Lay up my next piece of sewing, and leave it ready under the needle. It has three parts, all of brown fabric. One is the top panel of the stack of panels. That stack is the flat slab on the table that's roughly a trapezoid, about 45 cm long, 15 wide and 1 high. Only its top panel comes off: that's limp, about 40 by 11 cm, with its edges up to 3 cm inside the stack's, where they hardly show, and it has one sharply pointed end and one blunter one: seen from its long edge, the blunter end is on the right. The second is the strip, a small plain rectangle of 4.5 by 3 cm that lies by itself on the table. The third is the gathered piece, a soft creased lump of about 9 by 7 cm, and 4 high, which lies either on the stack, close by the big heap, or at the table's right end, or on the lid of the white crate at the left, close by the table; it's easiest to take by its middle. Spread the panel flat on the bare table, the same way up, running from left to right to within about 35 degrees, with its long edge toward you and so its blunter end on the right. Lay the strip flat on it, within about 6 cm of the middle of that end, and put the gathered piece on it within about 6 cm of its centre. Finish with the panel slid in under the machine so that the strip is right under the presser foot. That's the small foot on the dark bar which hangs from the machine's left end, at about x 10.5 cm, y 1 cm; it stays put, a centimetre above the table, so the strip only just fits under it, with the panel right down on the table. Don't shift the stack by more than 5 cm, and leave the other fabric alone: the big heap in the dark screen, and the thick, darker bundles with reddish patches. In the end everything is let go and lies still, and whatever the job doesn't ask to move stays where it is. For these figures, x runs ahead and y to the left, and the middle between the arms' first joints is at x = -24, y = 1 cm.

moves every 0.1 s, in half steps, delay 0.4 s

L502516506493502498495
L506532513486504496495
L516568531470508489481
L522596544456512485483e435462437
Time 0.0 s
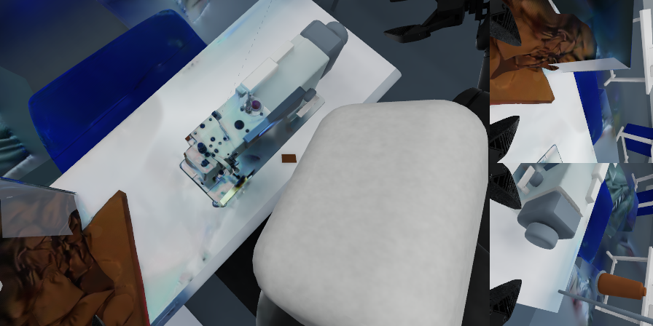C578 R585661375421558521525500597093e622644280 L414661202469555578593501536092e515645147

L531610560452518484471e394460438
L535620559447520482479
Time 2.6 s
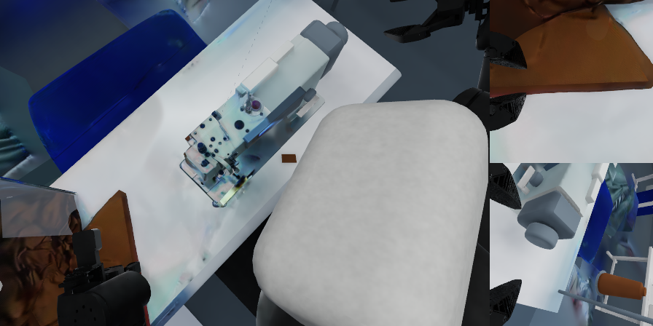C578 R585661375421558521525500597093e622644280 L421714220497599514598501520033e465642154

L500510497e518514508
L500500500
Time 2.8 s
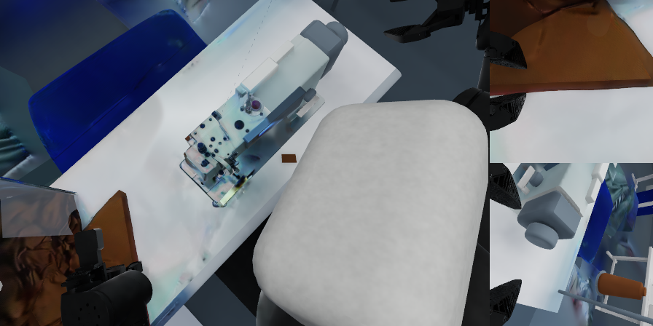C578 R585661375421558521525500597093e622644280 L421715220497599514598500520033e466643155

L500500500500500500500
hold
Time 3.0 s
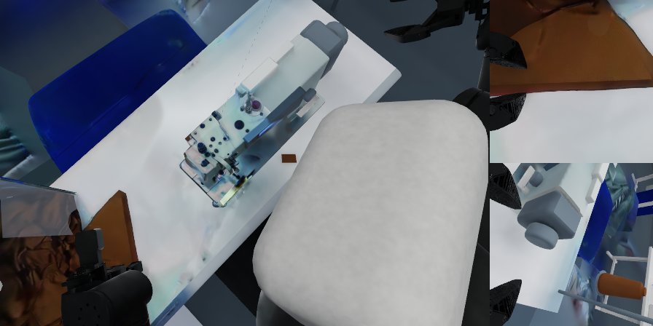C578 R585661375421558521525500597093e622644280 L421716220497599514598500520033e467643155

hold
L500502497500500500467
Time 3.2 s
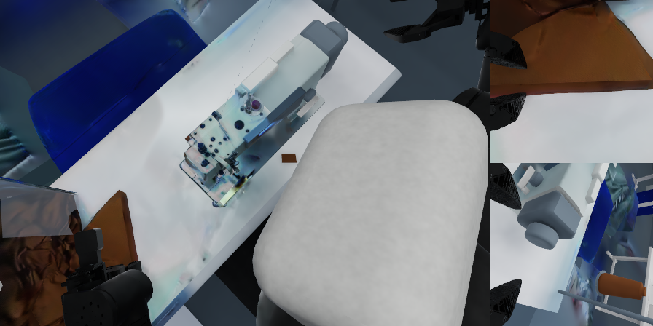C578 R585661375421558521525500597093e622644280 L420716220496599514598501520033e468644155

L500502497500500500467
L503502500500500500476
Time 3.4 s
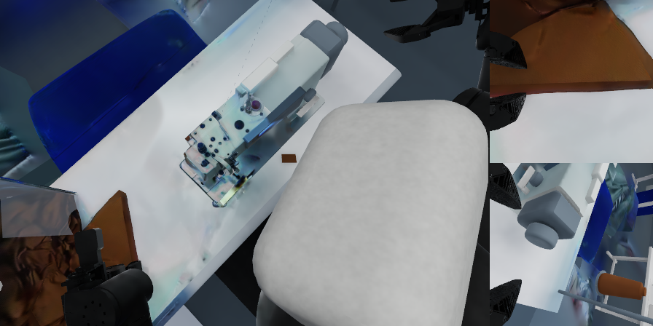C578 R585661375421558521525500597093e622644280 L420716220497599514598501520033e468645156

L503502500500500500492
L503500500500500500491
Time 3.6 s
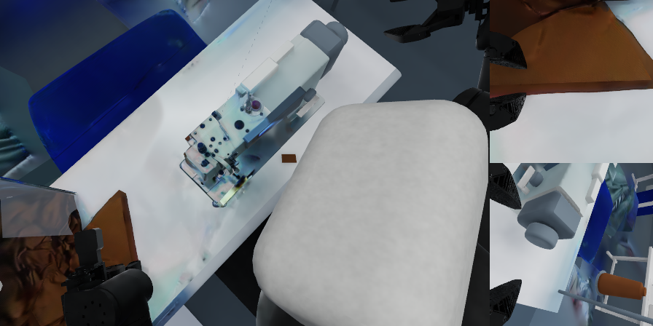C578 R585661375421558521525500597093e622644280 L420716220496599514598501519033e468645156

L502500499500500500491
hold
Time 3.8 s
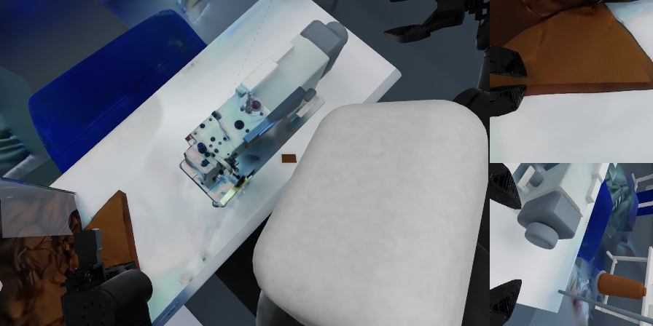C578 R585661375421558521525500597093e622644280 L420716220496599514598501520009e469645156

hold
hold
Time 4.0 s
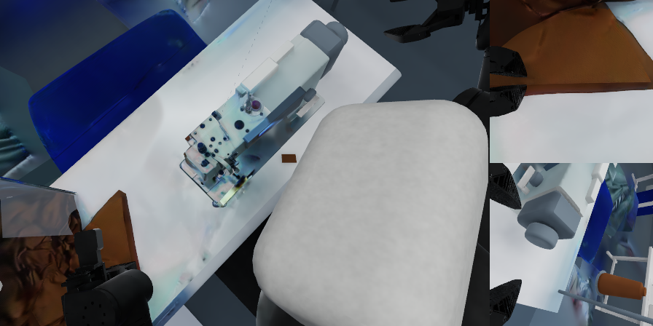C578 R585661375421558521525500597093e622644280 L420716220496599514598501520009e469645156

hold
L500496500
L501492502
L512484505500508500492
L523480509500514500492
L547488515500528500492e514498485
L567496519499540498492e524502482
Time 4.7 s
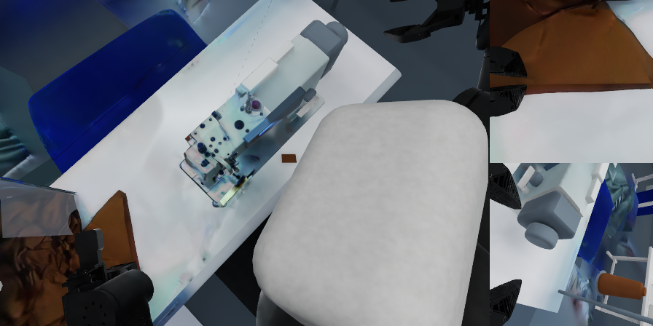C578 R585661375421558521525500597093e622644280 L420716220496599514598501520009e469644155

L584506520499546496492
L578504520499546498492
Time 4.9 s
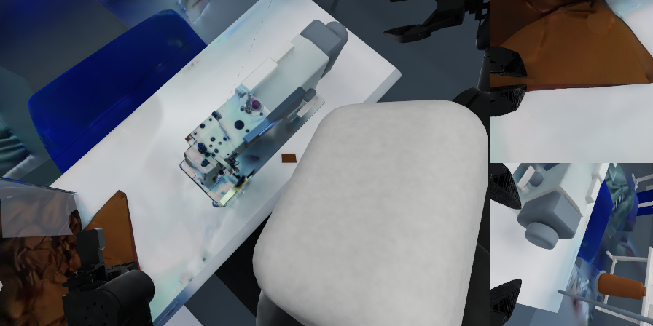C578 R585661375421558521525500597093e622644280 L421715220497599514598501518009e468644155

L579502519500546500492
L581502520500548500492
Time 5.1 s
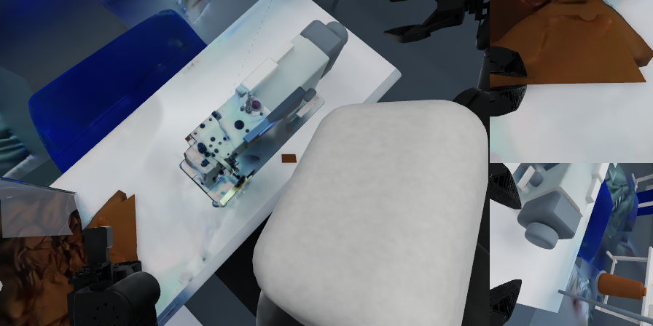C578 R585661375421558521525500597093e622644280 L426713222498599515600501505009e469643153

L584504518499552498492
L585504516500554500492
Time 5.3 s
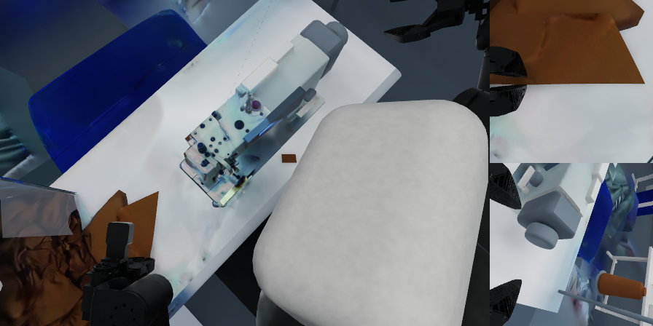C578 R585661375421558521525500597093e622644280 L433714224501599514600500493009e471643151

L578506514500548500492
L574506513500540500492
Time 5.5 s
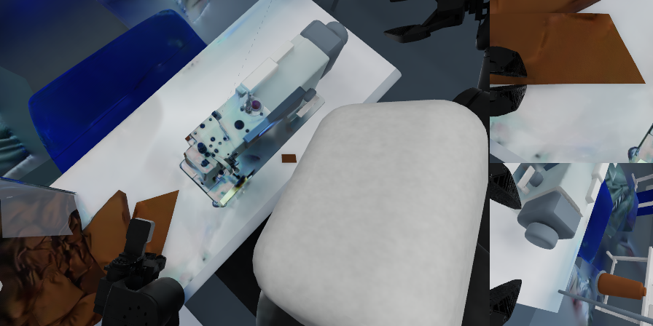C578 R585661375421558521525500597093e622644280 L443714226504599514596500473009e471642148

L564506513500536500492
L563504515500534500492
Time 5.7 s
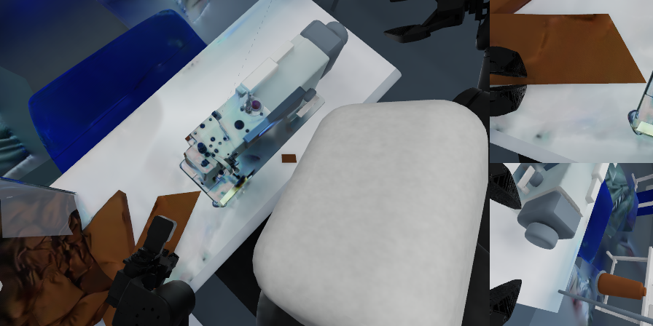C578 R585661375421558521525500597093e622644280 L449714228506599513592499460009e471641147

L543504510500524500492
L531502508500516500492
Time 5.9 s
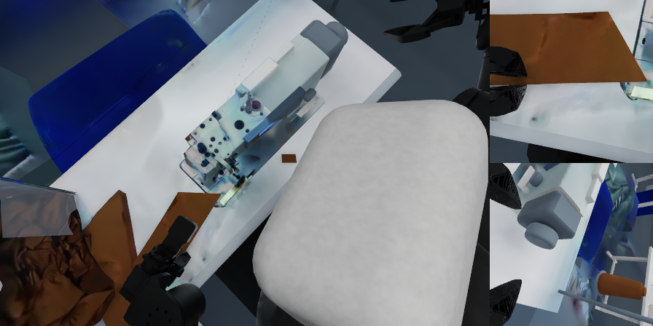C578 R585661375421558521525500597093e622644280 L459715229509599511582500442009e470639146

L510500505500508503492
hold
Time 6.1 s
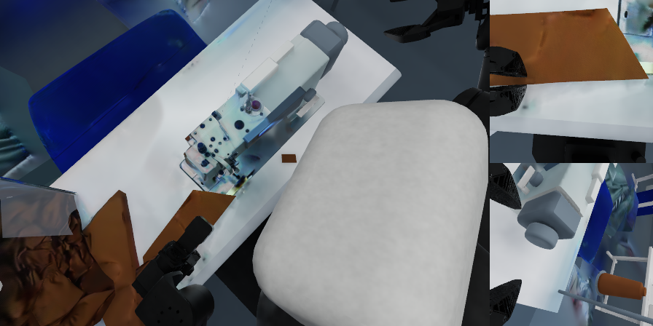C578 R585661375421558521525500597093e622644280 L465716231510599510574500433009e470639146

hold
hold
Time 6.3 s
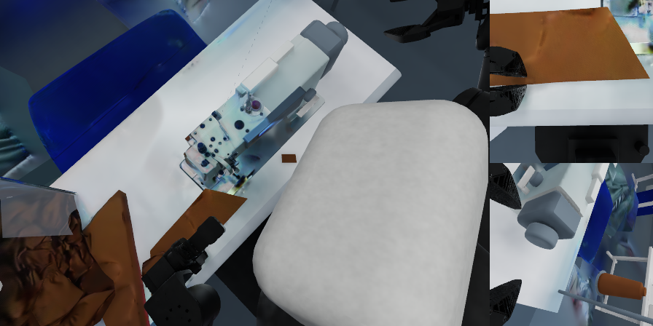C578 R585661375421558521525500597093e622644280 L470716232511599509569499427009e470639146

hold
hold
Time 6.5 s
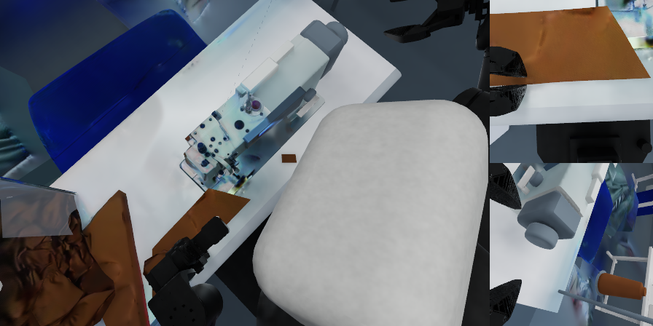C578 R585661375421558521525500597093e622644280 L470716232510599509567500426009e470639147

hold
hold
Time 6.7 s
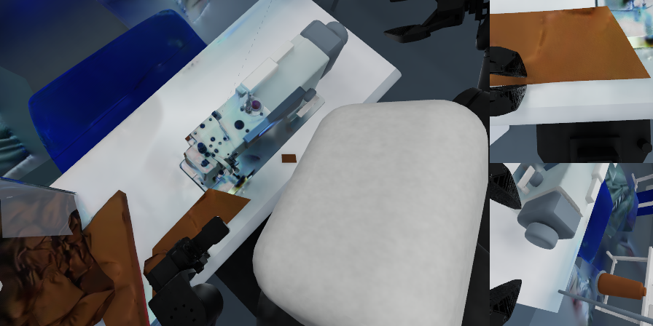C578 R585661375421558521525500597093e622644280 L471716232510599509567500426009e470640147

hold
R495508488500498500500 L500498500500500500514
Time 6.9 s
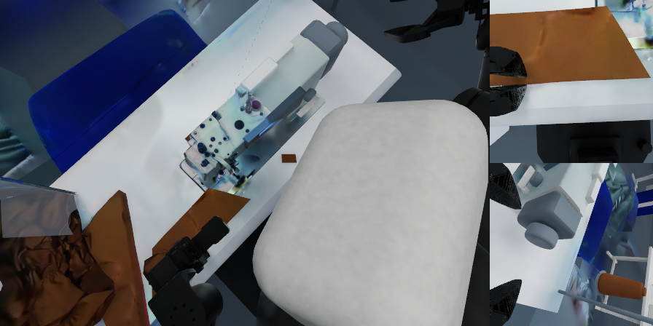C578 R585661375421558521525500597093e622644280 L470716232510599509567500426008e469640147

R489516475500496500500 L500498500500500500514
R477534443499490498493e521492445 L500498500502500499512
R469548418499486496493e528484426 L500498500500500500505
R468564398496484493488 L497480497
R463566392498482494491 L499462496
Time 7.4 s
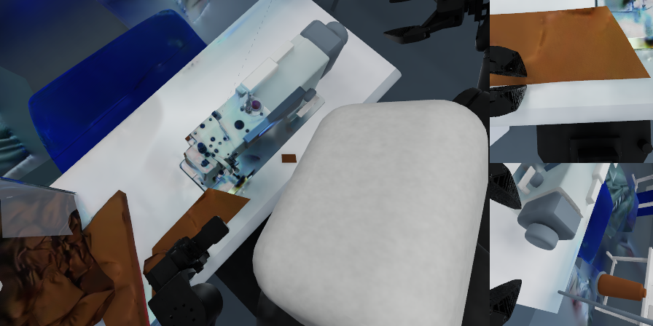C578 R584662374421558520524499597093e622644278 L470716232510599509567500426013e469640147

R458566393498482494488e515478416 L479442491502512499509
R460564395498484494492e524464421 L464430483502524499509
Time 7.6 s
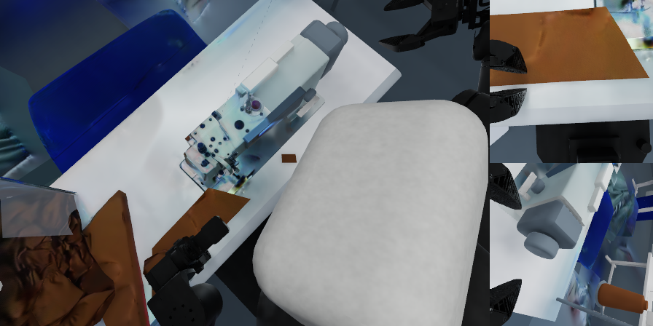C578 R581665368420558518521499598091e623644273 L470716232510599509567500425020e469639147

R459566391496482495489 L441448477503544503526
R453566393496482495492 L438474474501562504522
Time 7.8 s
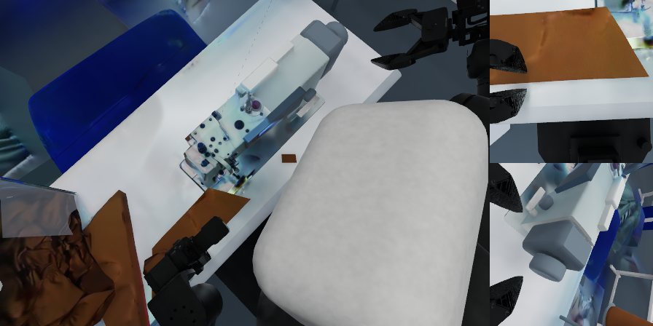C578 R578671358421560512515499599084e625643265 L470714231510599509567499426021e468639146

R439562402498488494491e513468444 L424488467500566506535
R429558408499492496494e519460452 L420492466498566504525
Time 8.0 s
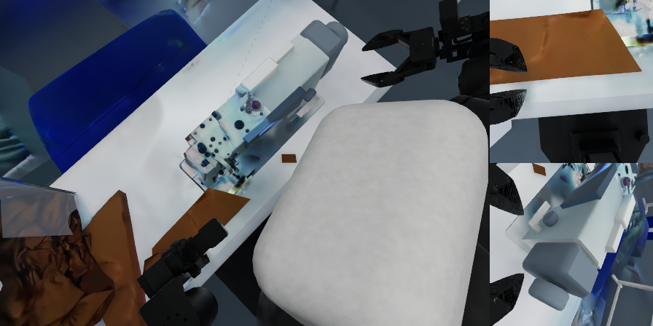C578 R573677348421561508509498600078e625641257 L469708230513599508562499422025e465635145

R426560402498490494492 L419492467498562504534
R423560408498490494494 L423494472500560503524
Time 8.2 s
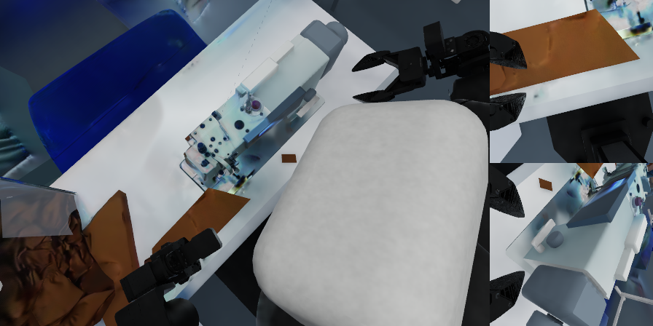C578 R570682340422562504504499600074e626639251 L466704229514599508551499414033e460629142

R419556412497492497492e509480479 L442494479500544503522
R417554413497492497494e516478491 L460496487500526503512
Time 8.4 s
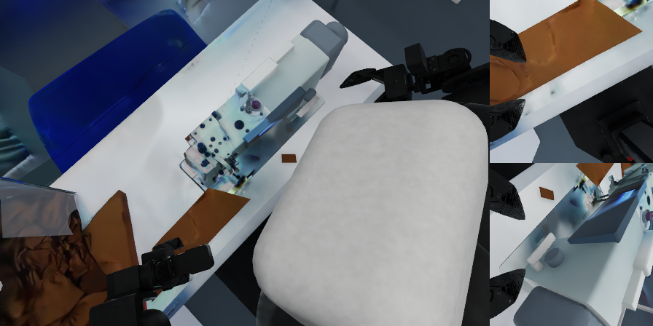C578 R563690329423564501500498600068e627636245 L459703225515599503522500403057e451617140

R427556409498490494492 L485498495500512500506
R425550416497492497495 L493500498
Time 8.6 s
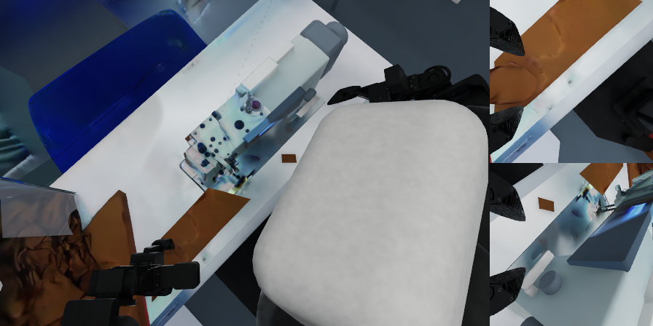C578 R556696320425566498497499600064e627633240 L452702222515599500499500400075e447610140

R446534441497496497495e515494514
R463522460e529490531
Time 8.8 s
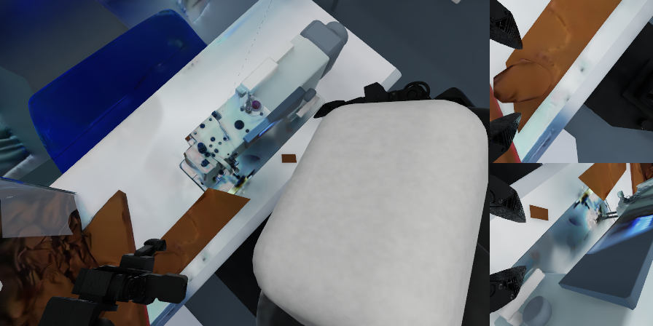C578 R548702313426567497495499600060e627632238 L447702220514599498485500401088e445608141

R486510478
R494504487
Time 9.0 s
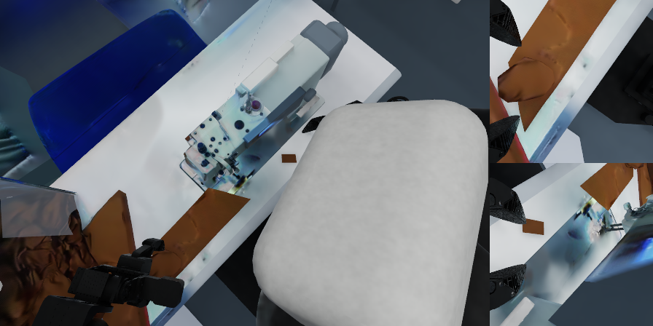C578 R541707304428569495492499600056e628631238 L446701220514599497482500402092e444608142

hold
hold
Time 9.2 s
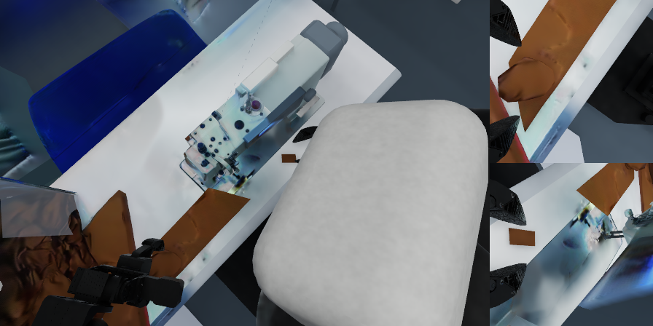C578 R536710300428569494492500600053e628631238 L446702220514599497482500402092e444608142

R502514499500502500500
R502528496500506500500
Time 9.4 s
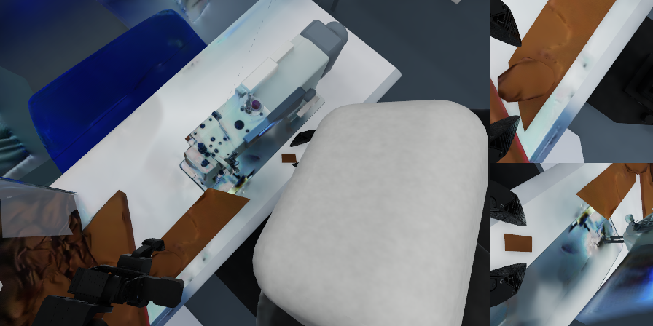C578 R534711298428569493490500600052e630630240 L446701220514599497482500402092e444608142

R502532496e518494524
R499526498e527494540
R503520497
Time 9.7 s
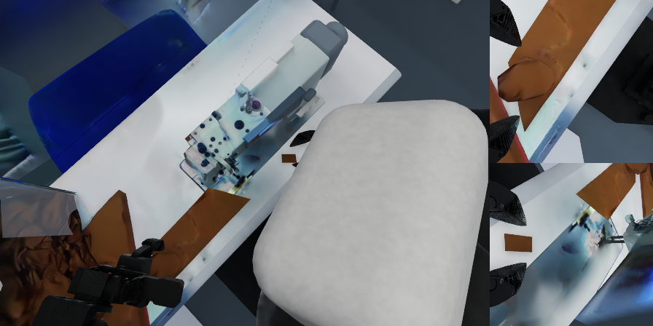C578 R534711298428569493490500600052e630630240 L446701220514599497482500402092e444608142

R500514494
R497506500500500500468e513496521
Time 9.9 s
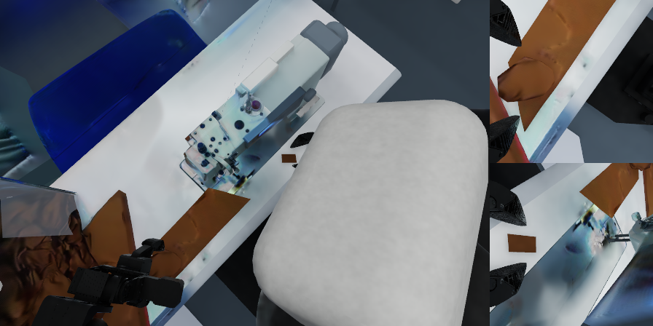C578 R535714298428570495492500600052e630630240 L446701220514599497482500402092e444608142

R498502501500500500468e513494521
R502500499500500500475
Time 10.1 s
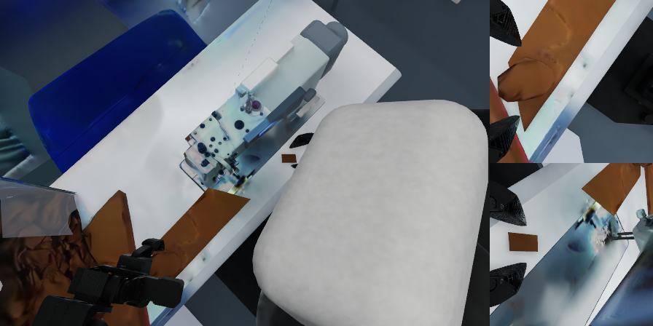C578 R535717298428569495493500600052e633630244 L446701220514599497482500402092e444608142

R500500497500500500490
R499500498500500500494
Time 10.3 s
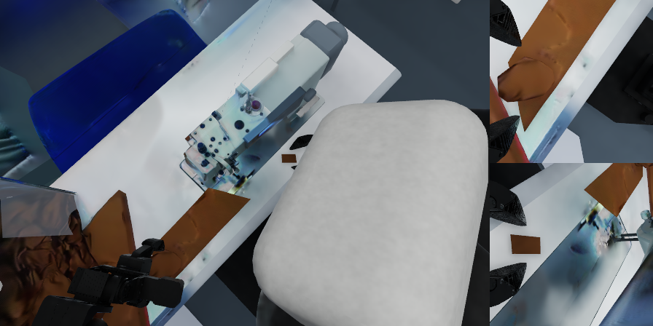C578 R535718297428569495493500600049e633630246 L446701220514599497482500402092e444608142

R499500498500500500494
R500500500500500500494
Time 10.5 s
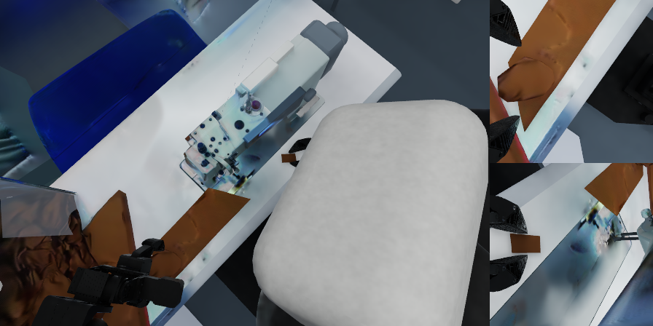C578 R535718298428570495493500600028e634629248 L446701220514599497482500402092e444608142

R500500500500500500504
hold
